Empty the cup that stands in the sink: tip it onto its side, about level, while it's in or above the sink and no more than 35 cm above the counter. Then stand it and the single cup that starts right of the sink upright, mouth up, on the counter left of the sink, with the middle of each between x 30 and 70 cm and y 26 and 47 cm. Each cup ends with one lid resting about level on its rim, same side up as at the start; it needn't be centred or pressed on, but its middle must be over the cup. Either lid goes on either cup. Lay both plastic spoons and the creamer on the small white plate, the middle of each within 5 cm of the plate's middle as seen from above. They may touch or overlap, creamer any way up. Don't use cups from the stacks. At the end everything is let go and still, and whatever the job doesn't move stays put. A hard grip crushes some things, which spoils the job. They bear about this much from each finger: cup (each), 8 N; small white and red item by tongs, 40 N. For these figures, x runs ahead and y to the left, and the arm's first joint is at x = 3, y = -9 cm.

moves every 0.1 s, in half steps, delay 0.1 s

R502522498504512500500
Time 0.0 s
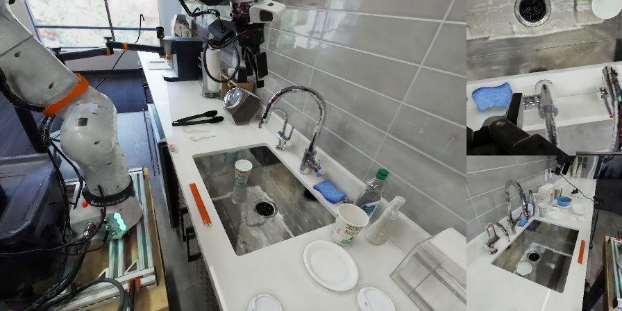C534 R520555428520596517471489595088e395491371

R504544499510522501500
R508570497516536504500
R510586497522544505500
R511594495524550505500
R511596495524552505500
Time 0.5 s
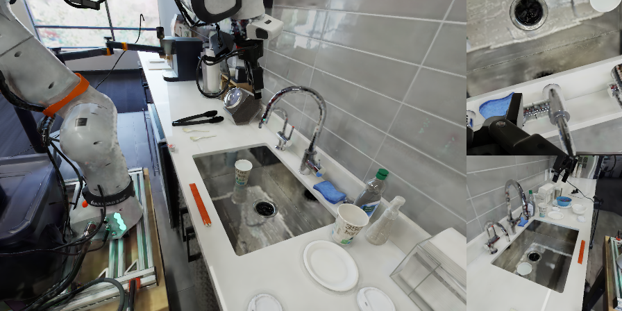C534 R521564428521596520487482598088e396491371

R511596495524552505500
R511594495523552507500
R510594497525552507500
R510594497525552509500
R510592501525552509500
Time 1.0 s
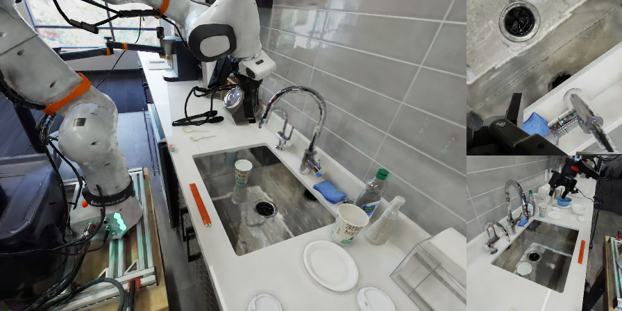C534 R523582427524593527519468593088e398490373

R510592503525552509500
R509588511525552511500
R506588517525550511500
R505586525527550513500
R502584529527550513500
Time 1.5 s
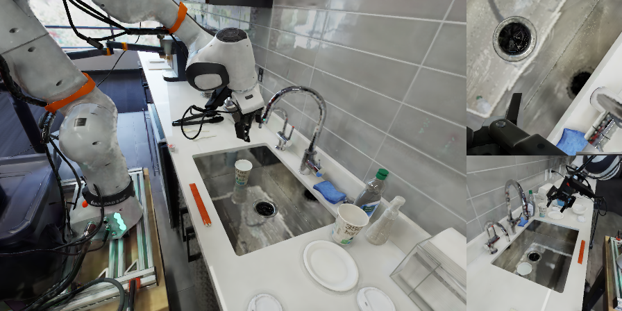C534 R524599428527590534548457577088e407489376

R502584531527550513500
R502582532524550515500
R502582534524548515500
R504582535524546515500
R509578539524544515500
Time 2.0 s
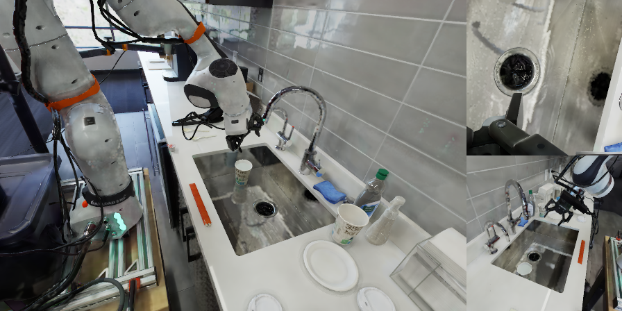C534 R521614434529587541573452549088e420488380

R515576544524544515500
R520574549522544515500
R520574551522544515500
R517574555522542517500
R515574558524542517500
